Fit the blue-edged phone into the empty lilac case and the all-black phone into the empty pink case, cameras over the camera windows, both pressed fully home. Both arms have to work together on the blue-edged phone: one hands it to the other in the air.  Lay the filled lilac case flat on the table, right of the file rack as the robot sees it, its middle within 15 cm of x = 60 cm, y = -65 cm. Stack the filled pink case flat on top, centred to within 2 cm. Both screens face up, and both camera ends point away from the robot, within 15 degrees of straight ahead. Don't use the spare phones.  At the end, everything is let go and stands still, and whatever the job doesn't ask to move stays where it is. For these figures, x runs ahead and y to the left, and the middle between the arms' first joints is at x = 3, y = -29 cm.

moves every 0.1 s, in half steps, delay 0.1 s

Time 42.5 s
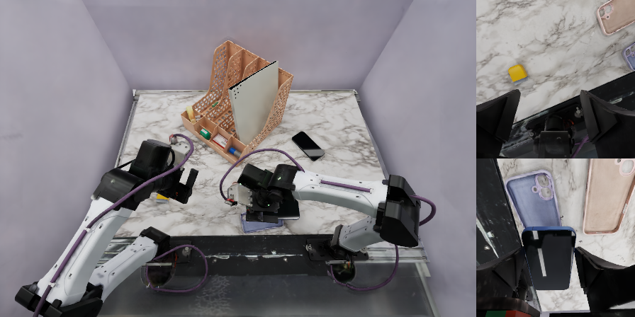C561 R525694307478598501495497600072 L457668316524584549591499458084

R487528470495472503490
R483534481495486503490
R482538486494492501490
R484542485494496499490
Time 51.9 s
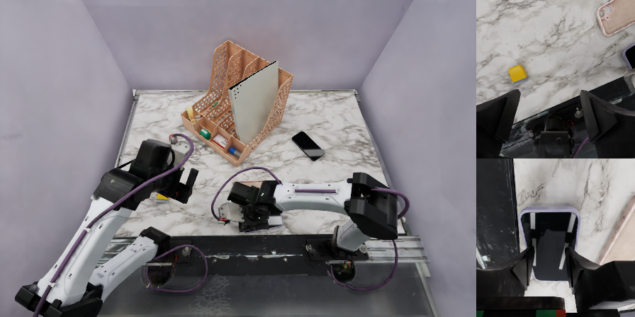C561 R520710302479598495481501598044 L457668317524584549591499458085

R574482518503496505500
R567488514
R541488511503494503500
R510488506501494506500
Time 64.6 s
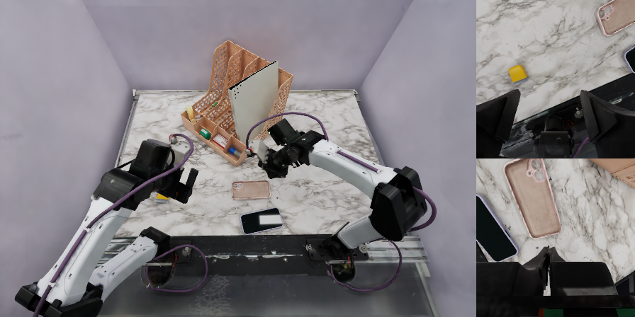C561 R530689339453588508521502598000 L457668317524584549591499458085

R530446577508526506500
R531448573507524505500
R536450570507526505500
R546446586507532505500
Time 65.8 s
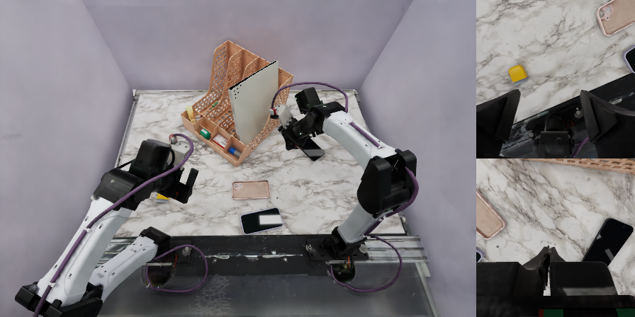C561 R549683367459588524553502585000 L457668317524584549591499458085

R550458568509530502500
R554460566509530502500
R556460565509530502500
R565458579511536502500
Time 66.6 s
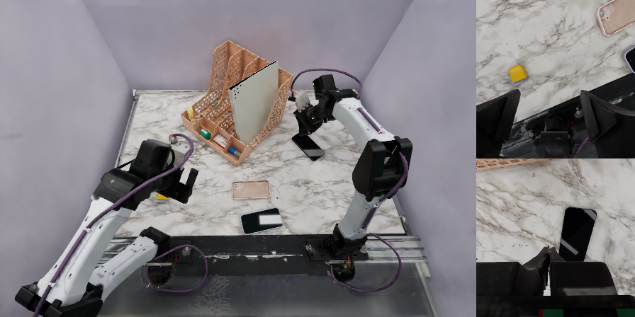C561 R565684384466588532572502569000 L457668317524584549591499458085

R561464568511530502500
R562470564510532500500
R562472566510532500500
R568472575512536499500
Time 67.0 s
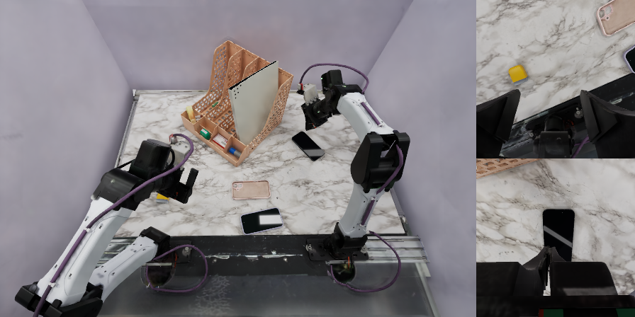C561 R573685393471588536580502560000 L457668317524584549591499458085

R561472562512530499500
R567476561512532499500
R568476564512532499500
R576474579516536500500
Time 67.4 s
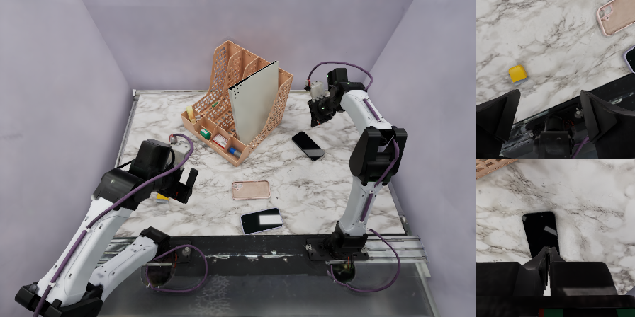C561 R581689399476589538586502550000 L457668317524584549591499458085

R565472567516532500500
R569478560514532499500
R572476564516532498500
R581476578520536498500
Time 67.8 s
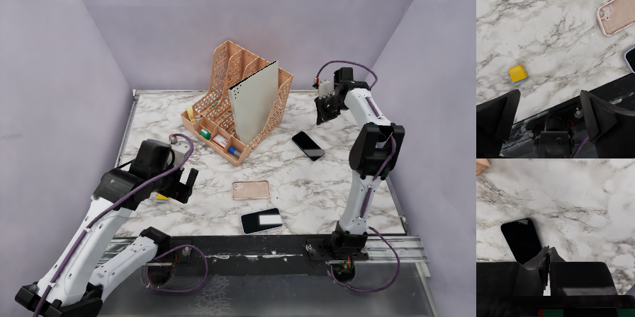C561 R590693405480589540592502539000 L457668317524584549591499458085

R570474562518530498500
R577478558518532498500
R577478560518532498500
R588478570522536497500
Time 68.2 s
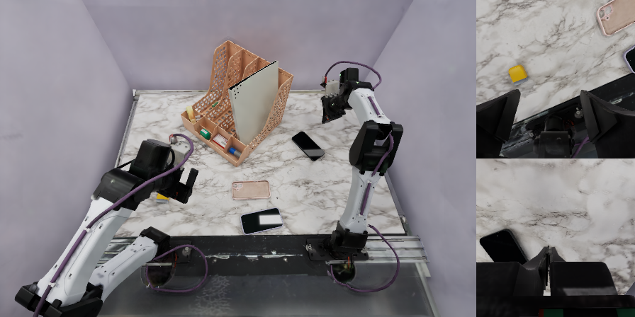C561 R598698411485590542596502528000 L457668317524584549591499458085

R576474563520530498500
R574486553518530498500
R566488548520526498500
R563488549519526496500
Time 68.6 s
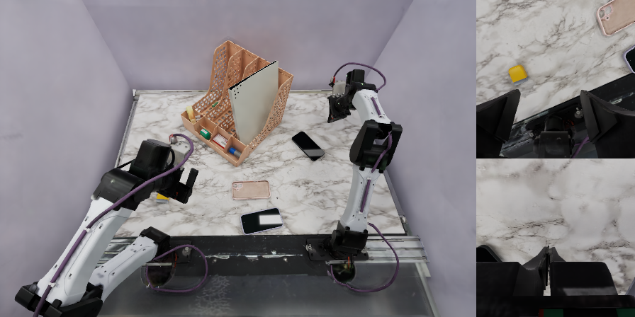C561 R607703415490589544598502517000 L457668317524584549591499458085

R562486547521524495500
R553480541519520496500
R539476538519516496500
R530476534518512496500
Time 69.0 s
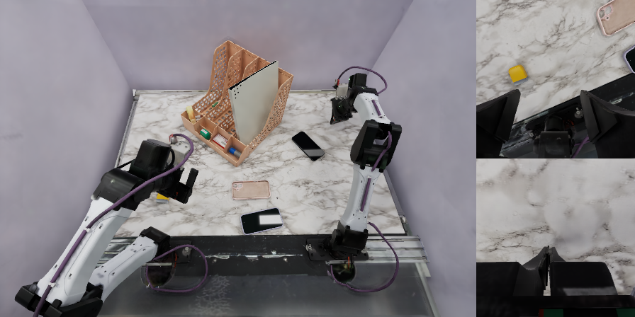C561 R613708417493589546599502511000 L457668317524584549591499458085

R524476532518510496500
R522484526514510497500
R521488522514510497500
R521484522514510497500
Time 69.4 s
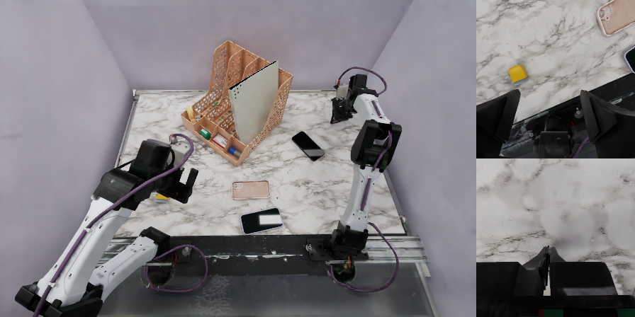C561 R613709419494588547599501510000 L457668317524584549591499458085

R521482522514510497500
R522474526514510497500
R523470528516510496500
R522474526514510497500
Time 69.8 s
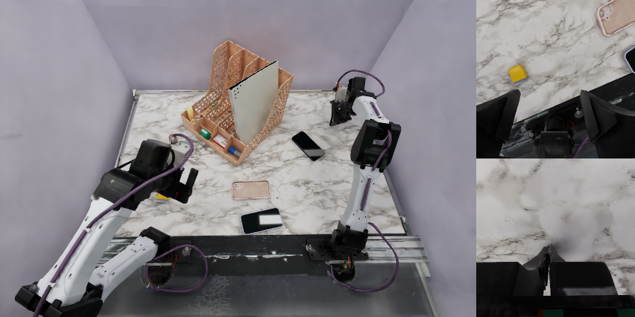C561 R613712418494588547600502510000 L457668317524584549591499458085

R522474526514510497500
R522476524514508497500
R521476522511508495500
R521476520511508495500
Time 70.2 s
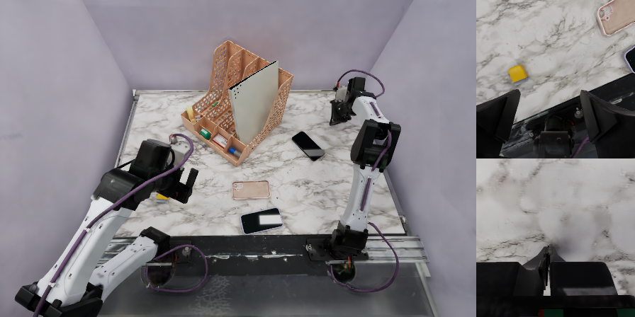C561 R613712419494587548600501509000 L457668317524584549591499458085

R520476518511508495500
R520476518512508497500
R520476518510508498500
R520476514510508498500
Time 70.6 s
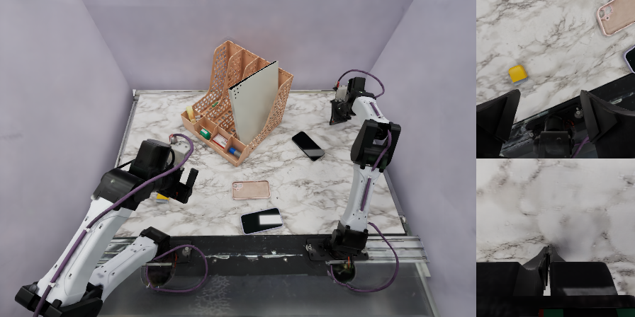C561 R614712420495587549600501509000 L457668317524584549591499458085

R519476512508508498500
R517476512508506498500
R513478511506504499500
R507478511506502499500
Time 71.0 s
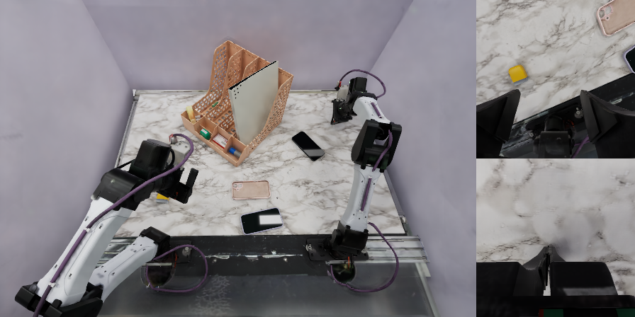C561 R616712420496586550600501507000 L457668317524584549591499458085

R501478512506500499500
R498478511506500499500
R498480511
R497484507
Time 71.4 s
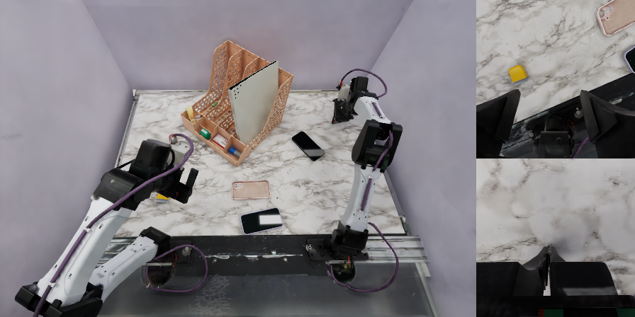C561 R616711421497586551600500505000 L457668317524584549591499458085

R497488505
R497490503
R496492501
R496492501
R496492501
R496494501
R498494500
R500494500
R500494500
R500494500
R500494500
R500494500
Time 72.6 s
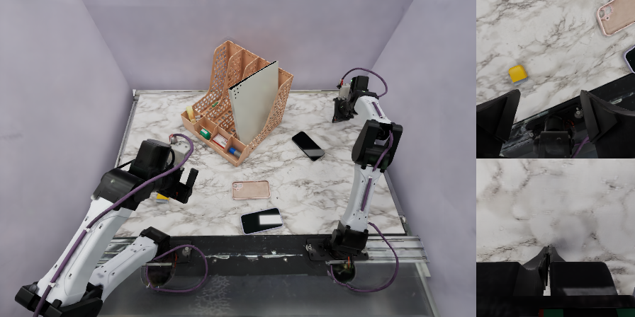C561 R617710421497585552600500505000 L457668317524584549591499458085

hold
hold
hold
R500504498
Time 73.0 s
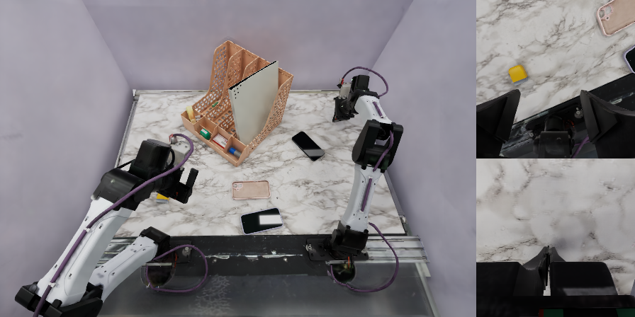C561 R617709422497585553600500505000 L457668317524584549591499458085

R500504498
R500504498
R500504498
R479466490498492498540
R457430481498484498540
R436416470496476499540
R419412461497470497540
R416426456495466497540
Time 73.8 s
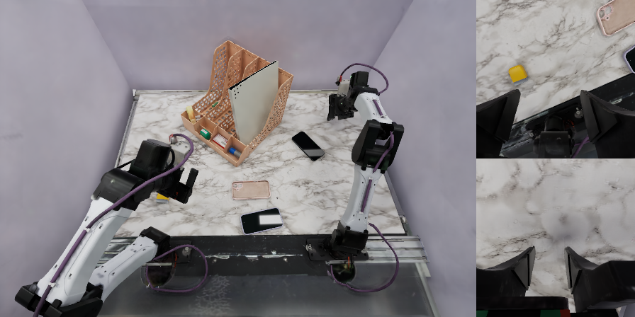C561 R612701420496585552600499510048 L457668317524584549591499458085

R437462457492474500530
R440492446486472501508
R438512436482470502500
R430510426480466501500
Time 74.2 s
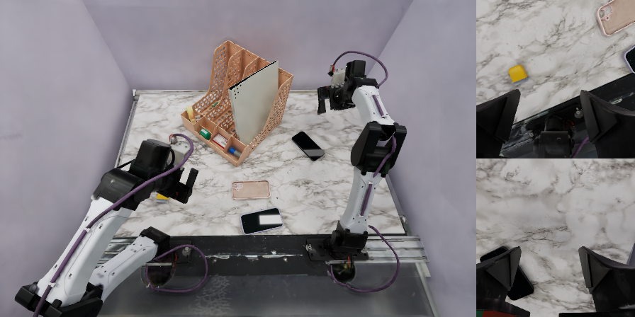C561 R602688418492582556598496521084 L457668317524584549591499458085

R441502440486472501500
R433486441490470500500
R432486437490468500500
R430492426488464501500
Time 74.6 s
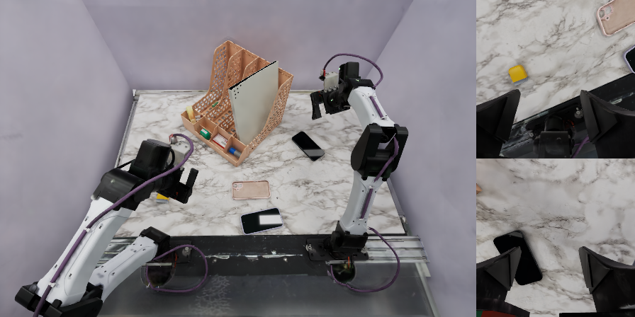C561 R592686410486585551594495534085 L457668317524584549591499458085

R447500438486470501500
R442504433486470501500
R439506432486468501500
R430510418486464501500
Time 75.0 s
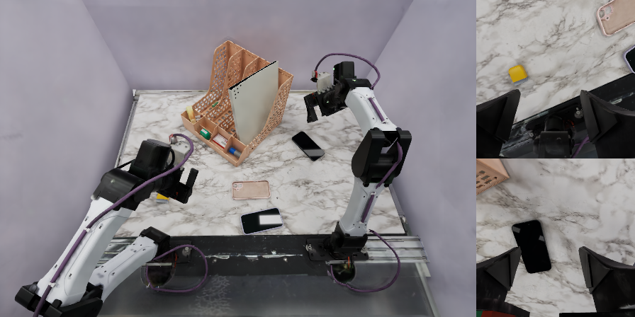C561 R584682403481585548589495545085 L457668317524584549591499458085

R443508431486470501500
R441506431488468501500
R443508429488468501500
R435518414485464499500
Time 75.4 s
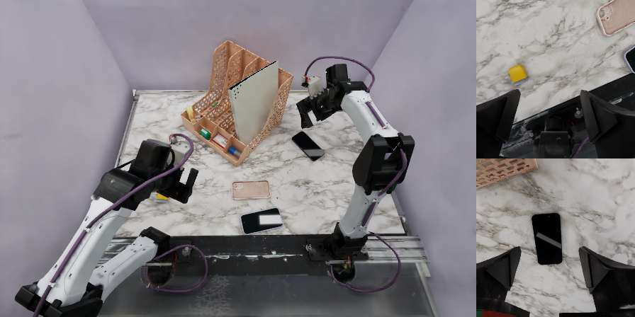C561 R575679395475586545582494556085 L457668317524584549591499458085

R449518428486470501500
R443516429488468501500
R444518427488468501500
R440526415485466499500
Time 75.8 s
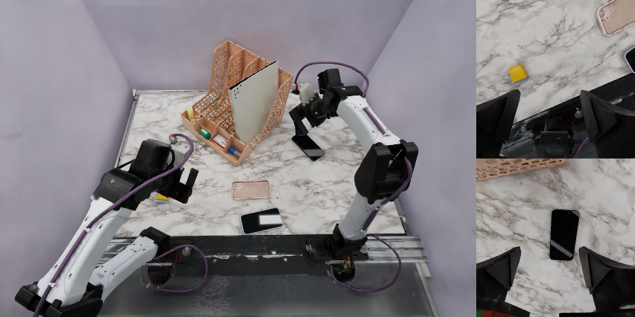C561 R567677386470586541574494567085 L457668317524584549591499458085

R449524430486470501500
R445522429486468501500
R448526426486468501500
R443534412485466499500
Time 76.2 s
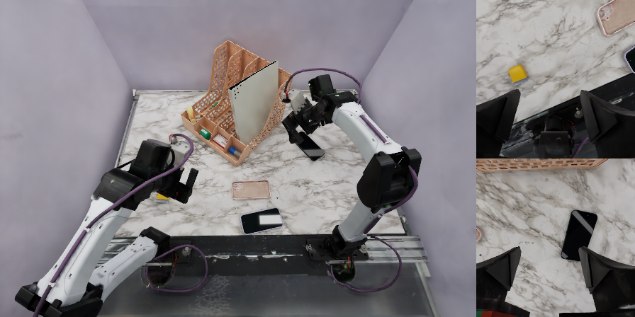C561 R558677378466587536565494576085 L457668317524584549591499458085

R452530425485470499500
R449528428488470501500
R451530427487470499500
R445540414485466497500
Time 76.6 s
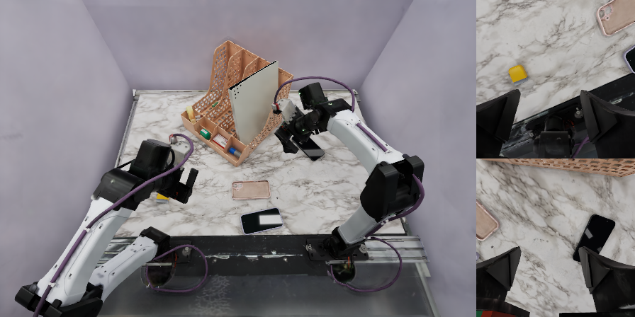C561 R550678368462587531554494584085 L457668317524584549591499458085

R453534431487470499500
R455532430489470498500
R459534429490470500500
R452540417489468498500
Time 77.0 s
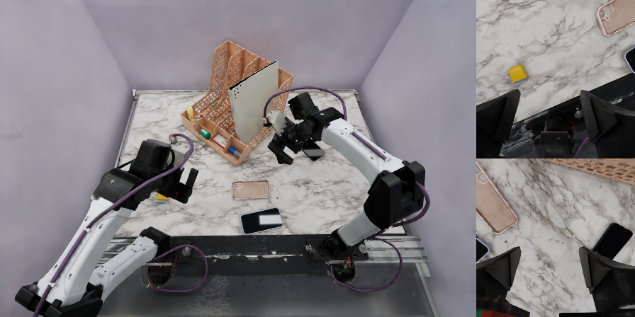C561 R543680358459588524542495590085 L457668317524584549591499458085

R458534432490472500500
R458534434492472500500
R460536433492470500500
R457544418491466498500
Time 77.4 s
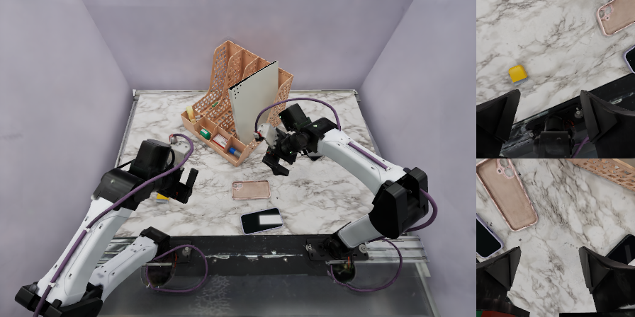C561 R537682348457588518530495595085 L457668317524584549591499458085

R464538430491470498500
R467538429491472498500
R471538429491472498500
R470544414491468496500
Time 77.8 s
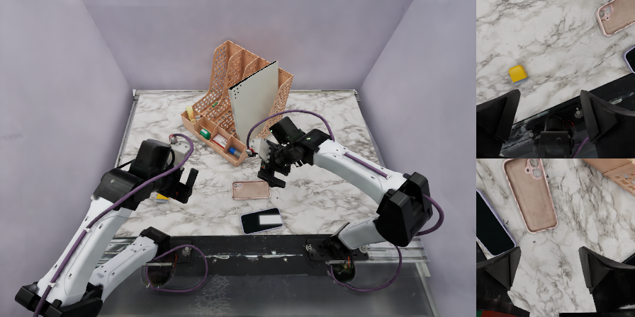C561 R531684337455589512517495598085 L457668317524584549591499458085

R475538426491472496500
R479540427491472496500
R483542426493470495500
R483548409492466494500
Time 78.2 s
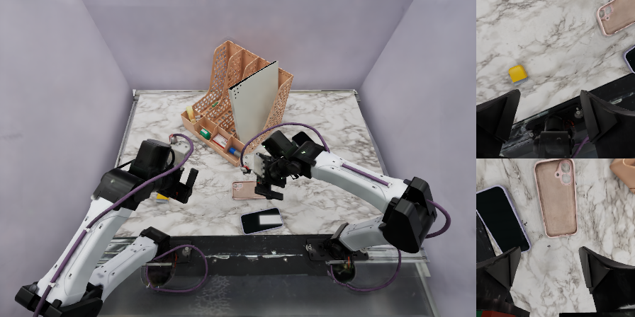C561 R527687326454589506504496600085 L457668317524584549591499458085

R487542425492470494500
R492540428493472495500
R498538437493474495500
R500542430492474494500
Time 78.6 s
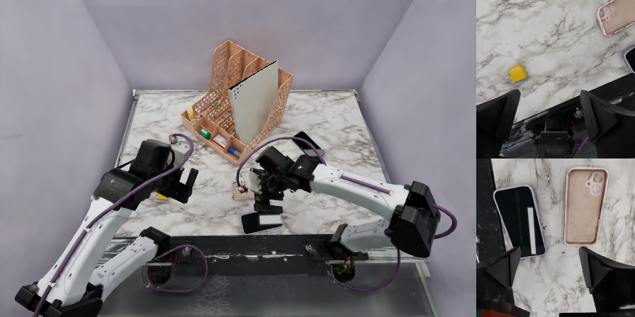C561 R524691315454589499490496599085 L457668317524584549591499458085

R501538432492474494500
R500536445492478494500
R504540462492486494500
R502542473494490493500
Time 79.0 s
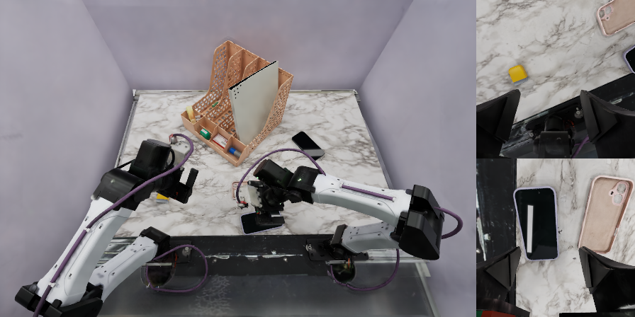C561 R523693307455589494480496598085 L457668317524584549591499458085

R504544481494494493500
R503538485494494493500
R503538487494496493500
R505538487492498492500
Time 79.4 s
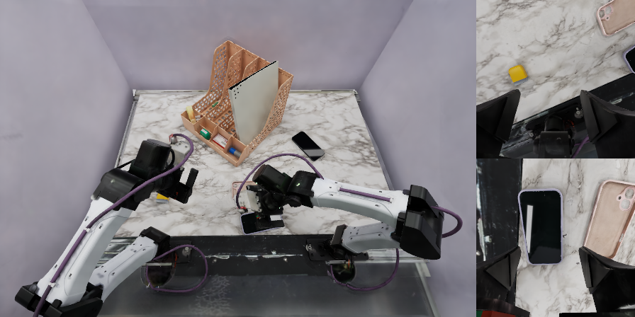C561 R522696305454589494477495597085 L457668317524584549591499458085

R507544484492498492500
R509546484491498490500
R509542486491498490500
R508536488491498490500
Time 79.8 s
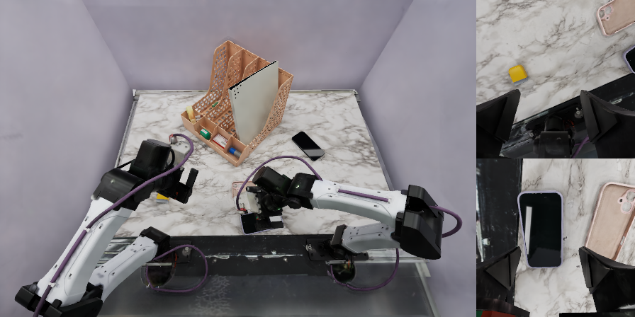C561 R522697304453588494477495597085 L457668317524584549591499458085

R508534488491498490500
R509534488491498488500
R511534487491498488500
R513536487491498486500
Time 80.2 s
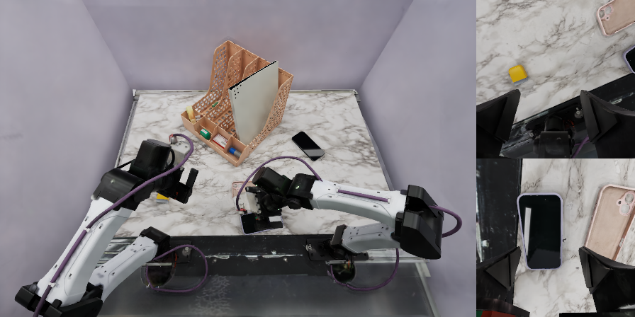C561 R521698305453588494476494597085 L457668317524584549591499458085

R513532487491500488500
R510520490494500491500
R505506493
hold
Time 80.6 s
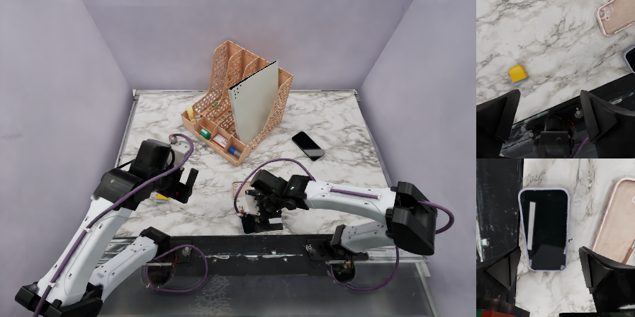C561 R523702303458590491476498597085 L457668317524584549591499458085

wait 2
R501508494
R498516490
R497526488
R496532493
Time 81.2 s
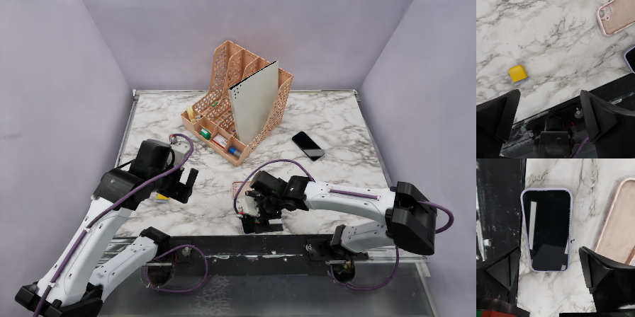C561 R523703302459590490476500597085 L457668317524584549591499458085

R494522499
R491516506
R489512507503500505500
R491514506503500505500
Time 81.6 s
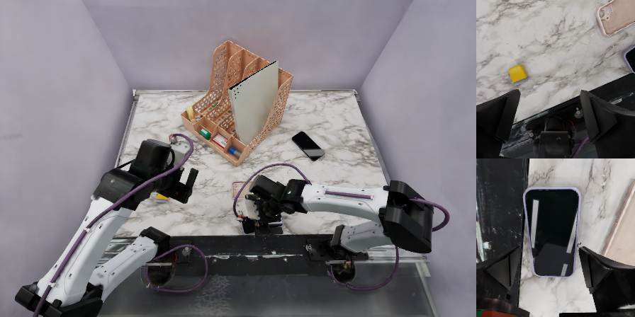C561 R524707301460591489476501597085 L457668317524584549591499458085

R495516505
R495516505
R493514506
R493514506
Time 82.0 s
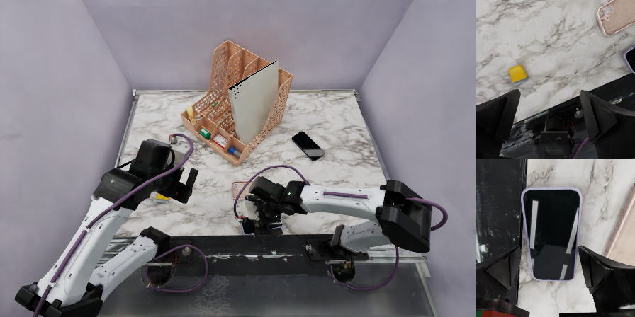C561 R524709301459591489476501597085 L457668317524584549591499458085

R493514506
R493510506
R493506506
R493502506
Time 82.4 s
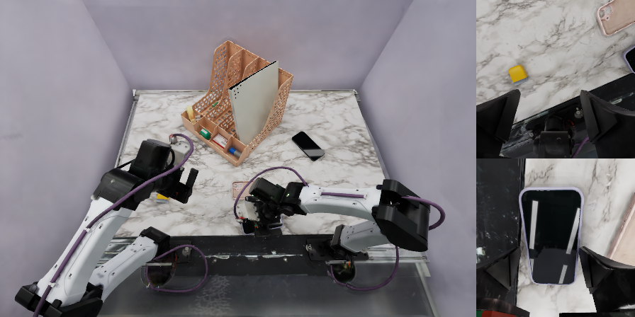C561 R524711301459591489476501597085 L457668317524584549591499458085

R493500506
R495500505
R495502505
R497502505
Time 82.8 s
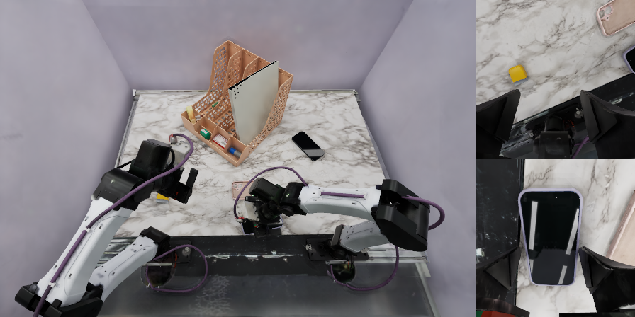C561 R523711301458590490476500597085 L457668317524584549591499458085

R499502504
hold
hold
hold
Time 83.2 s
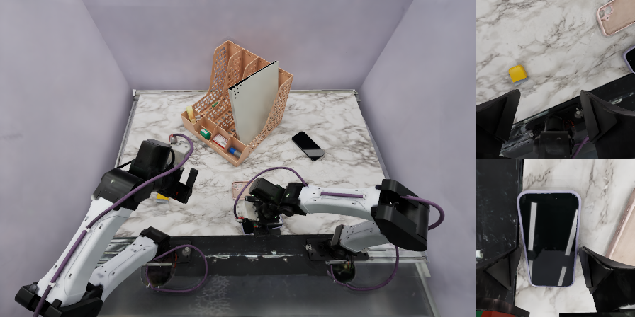C561 R523711301458590490476499597085 L457668317524584549591499458085

hold
hold
R500500500500498500460
R500500500500498500460
R500500500500500500460
